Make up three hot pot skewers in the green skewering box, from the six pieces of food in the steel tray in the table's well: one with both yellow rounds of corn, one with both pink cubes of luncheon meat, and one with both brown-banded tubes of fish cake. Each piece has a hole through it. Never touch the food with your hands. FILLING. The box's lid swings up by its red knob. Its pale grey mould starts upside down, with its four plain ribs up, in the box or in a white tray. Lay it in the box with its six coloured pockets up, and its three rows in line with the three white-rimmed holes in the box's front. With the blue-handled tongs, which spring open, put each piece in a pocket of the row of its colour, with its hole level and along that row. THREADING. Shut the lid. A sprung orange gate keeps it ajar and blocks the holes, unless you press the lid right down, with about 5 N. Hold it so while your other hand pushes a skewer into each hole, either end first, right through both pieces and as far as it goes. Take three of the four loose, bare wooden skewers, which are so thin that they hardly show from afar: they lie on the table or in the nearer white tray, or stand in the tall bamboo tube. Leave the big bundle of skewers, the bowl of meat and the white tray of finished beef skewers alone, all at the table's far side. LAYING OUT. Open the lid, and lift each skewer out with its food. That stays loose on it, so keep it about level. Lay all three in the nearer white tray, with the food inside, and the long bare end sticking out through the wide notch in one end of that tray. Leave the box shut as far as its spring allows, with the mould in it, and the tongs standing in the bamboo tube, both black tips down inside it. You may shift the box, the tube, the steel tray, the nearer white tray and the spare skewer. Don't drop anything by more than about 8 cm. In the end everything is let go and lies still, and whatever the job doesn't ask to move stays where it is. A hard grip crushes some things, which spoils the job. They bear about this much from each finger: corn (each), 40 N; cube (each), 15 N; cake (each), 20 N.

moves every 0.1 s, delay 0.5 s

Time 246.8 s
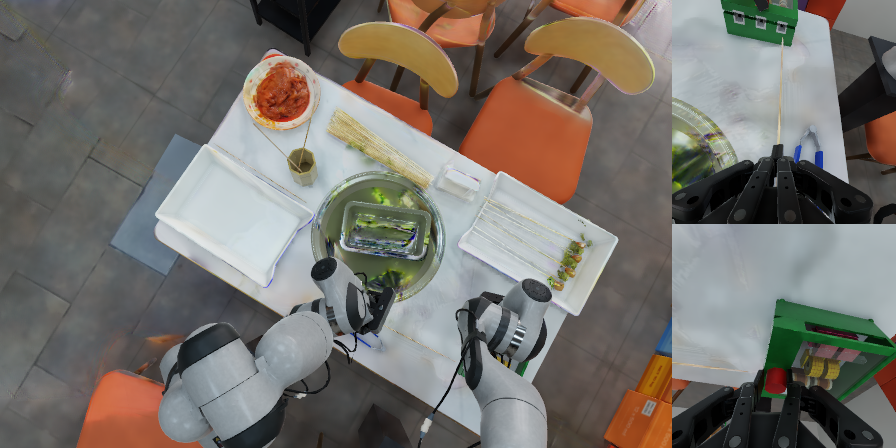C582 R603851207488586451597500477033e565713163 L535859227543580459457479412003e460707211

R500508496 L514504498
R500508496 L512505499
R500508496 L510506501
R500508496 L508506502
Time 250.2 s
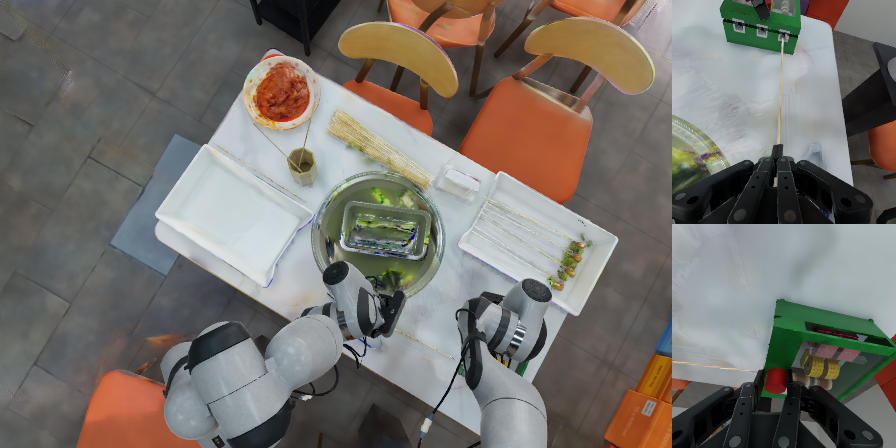C582 R603851207488586451597500477033e565713163 L542859225544580459457479412003e463709211

R500506496 L511503496
R500506496 L512503495
R500506496 L513504494
R500506496 L513504494
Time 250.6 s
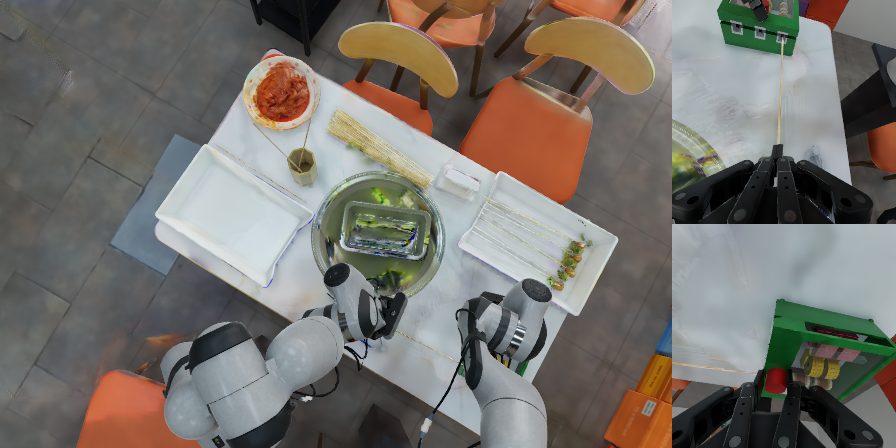C582 R603851207488586451597500477033e565713163 L543859224544580459457479412003e463709211

R500506496 L514505494
R500506496 L515506494
R500505496 L514506494
R500505496 L515507494
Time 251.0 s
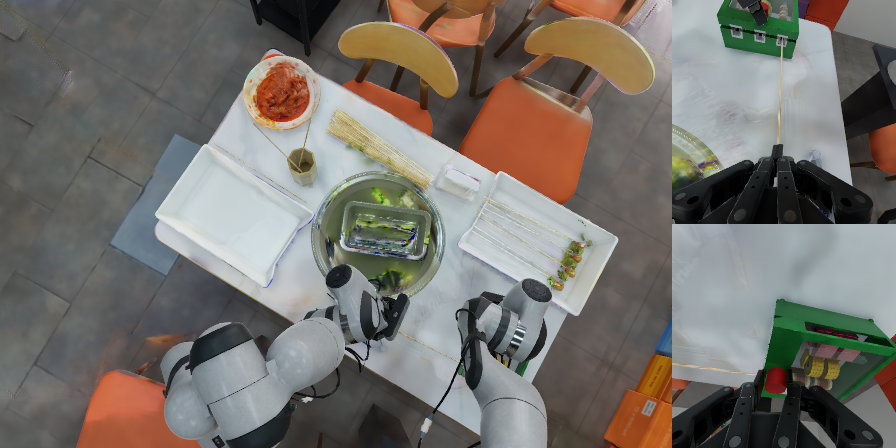C582 R603851207488586451597500477033e565713163 L544858223544580460456480412003e463709211

R500505496 L516507494
R500505496 L516507494
R500505496 L517508494
R500505496 L517508493
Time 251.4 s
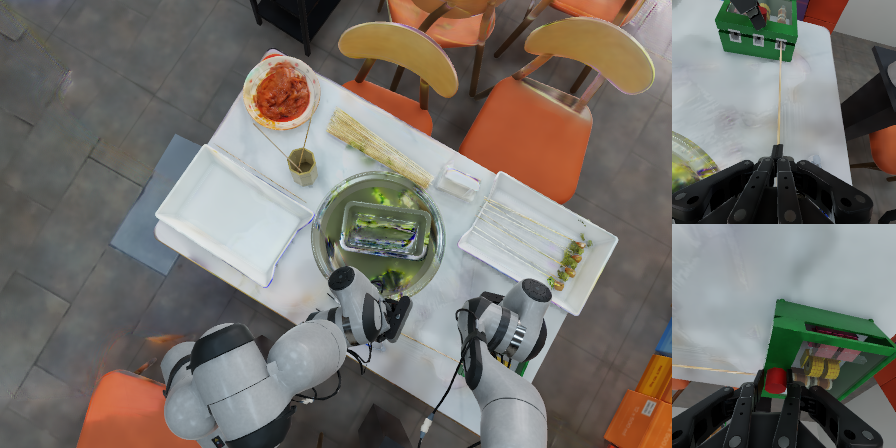C582 R603851207488586451597500477033e565713163 L546858222544580460456481413003e463709210

R500505496 L516508494
R500505496 L516508494
R500505496 L516508494
R500505496 L515508494
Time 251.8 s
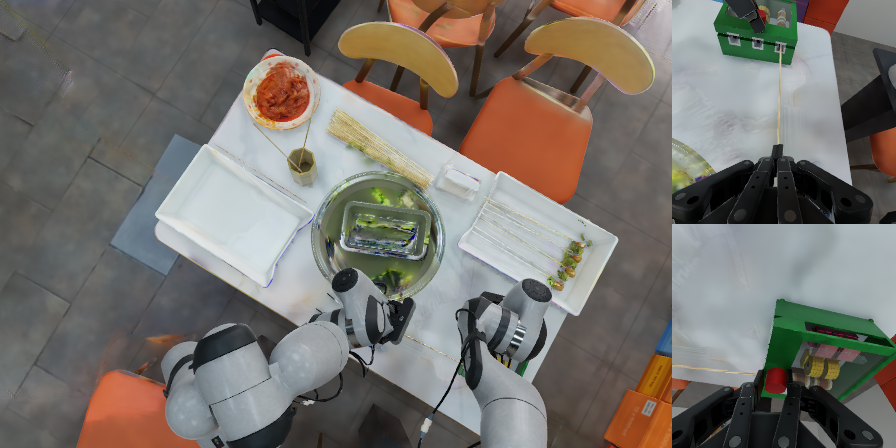C582 R603851207488586451597500477033e565713163 L548857221544580460455481413003e464709210

R500505496 L516508494
R500505496 L516508494
R500505496 L516509494
R500505496 L516509494
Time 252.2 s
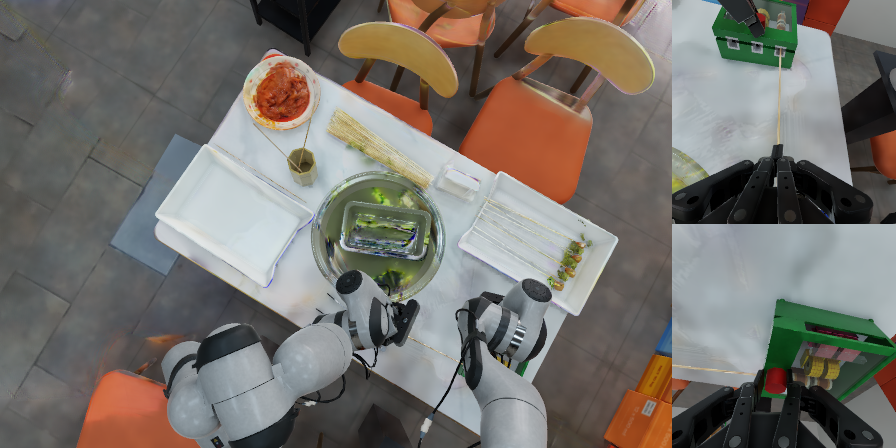C582 R603851207488586451597500477033e565713163 L550857220544580460455481413003e465709210

R500505496 L516509494
R500505496 L515509494
R500505496 L516509494
R500505496 L516509494
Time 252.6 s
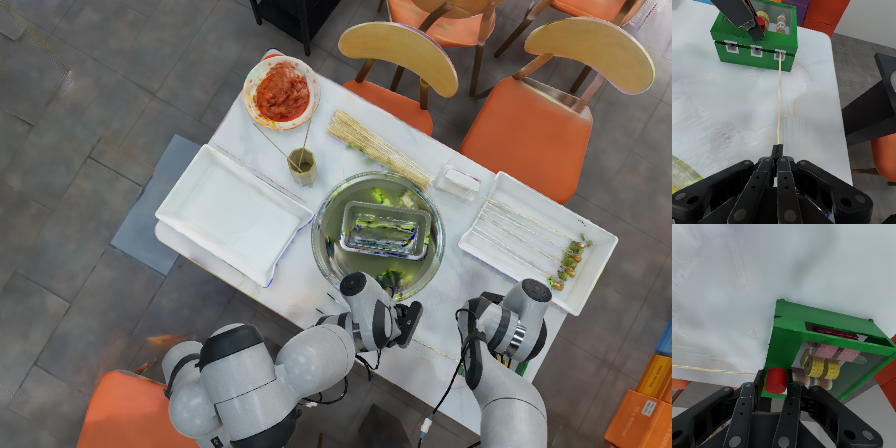C582 R603851207488586451597500477033e565713163 L553857219544580460455481413003e466710210

R500505496 L515509494
R500505496 L516509494
R500505496 L516509494
R500505496 L515509494
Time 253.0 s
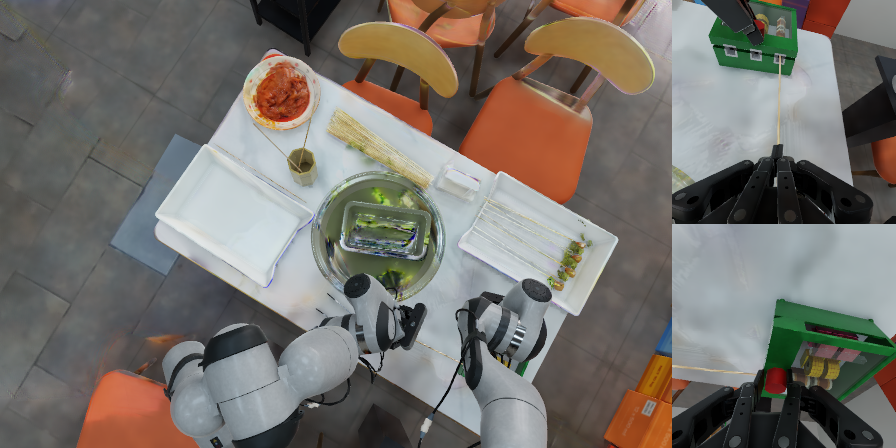C582 R603851207488586451597500477033e565713163 L555857217544580459455481413003e467710210

R500505496 L515509494
R500505496 L516509494
R500505496 L515509494
R500505496 L516509494
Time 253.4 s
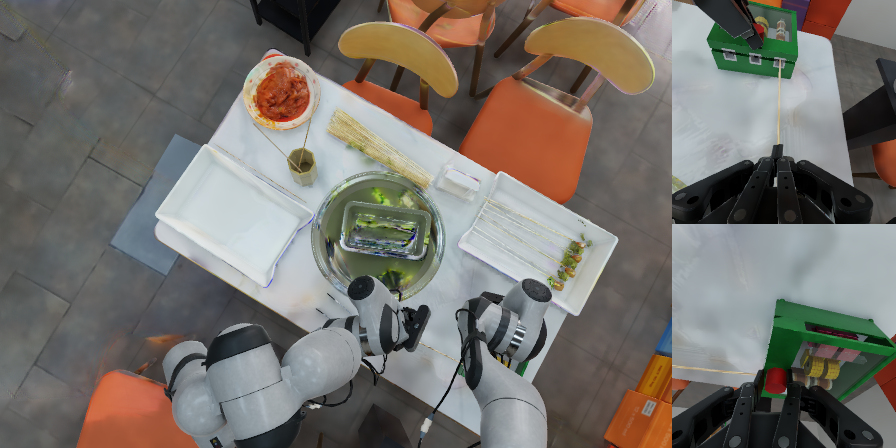C582 R603851207488586451597500477033e565713163 L557857216544580459455481413003e468711210

R500505496 L516509494
R500506496 L515509494
R500506496 L515509494
R500506496 L516509494
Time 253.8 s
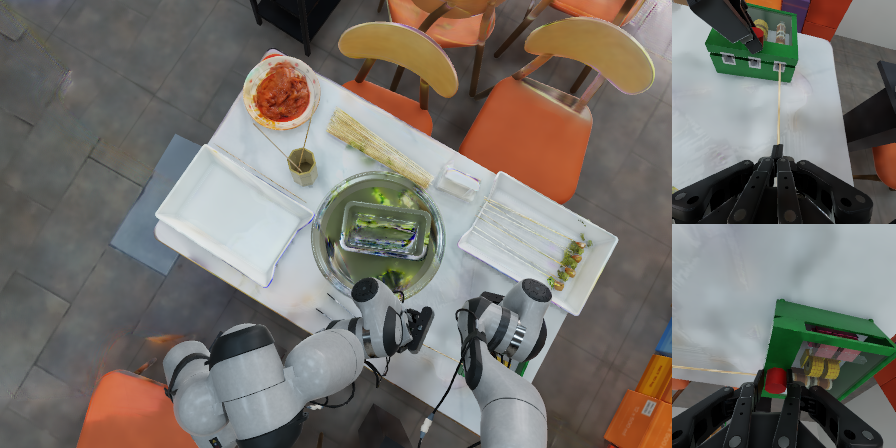C582 R603851207488586451597500477033e565713163 L560857215544580459455480413003e469712210

R500506496 L515509494
R500506496 L516509494
R500506496 L516509494
R500506496 L515509494
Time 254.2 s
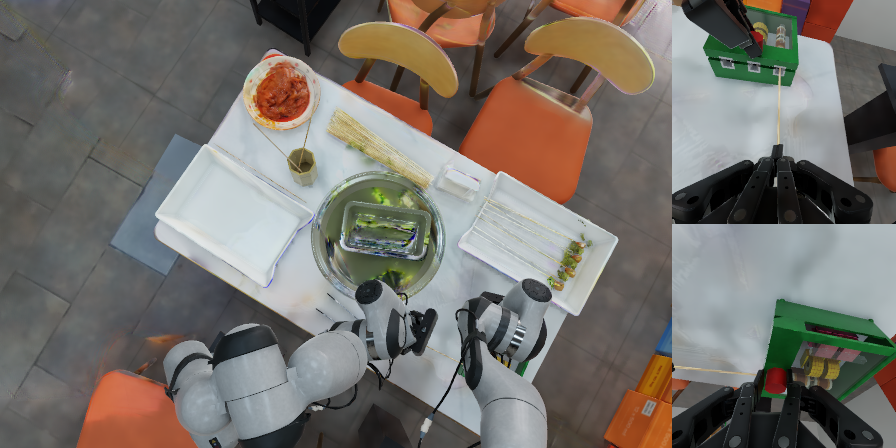C582 R603851207488586451597500477033e565713163 L562857214544580459455480413003e470712210

R500506496 L515509494
R500506496 L516509494
R500506496 L515509495
R500506496 L516509494
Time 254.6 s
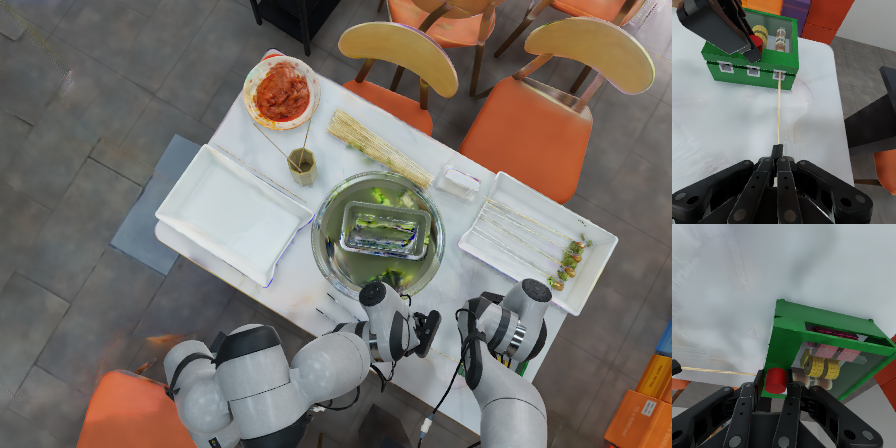C582 R603851207488586451597500477033e565713163 L564857213545580459456480413003e472713209

R500506496 L517509494
R500506496 L517509494
R500506496 L517509493
R500506496 L518509493
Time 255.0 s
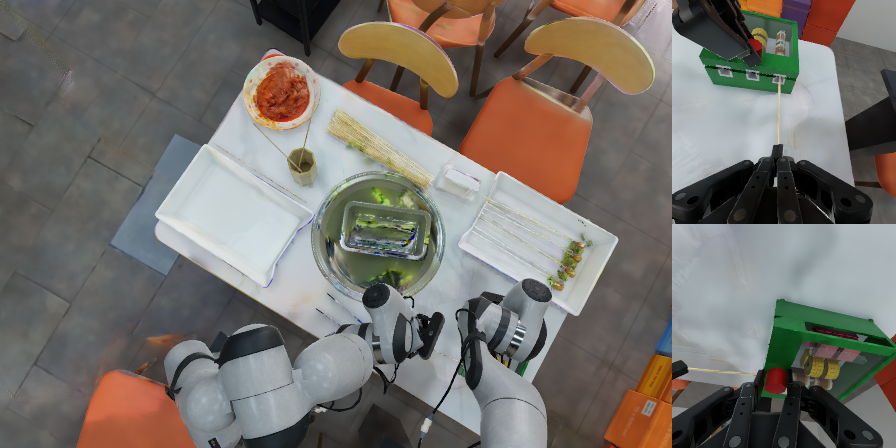C582 R603851207488586451597500477033e565713163 L566857212545580459456480413003e473713209

R500506496 L517508493
R500505496 L517508493
R500505496 L518508493
R500506496 L519508492
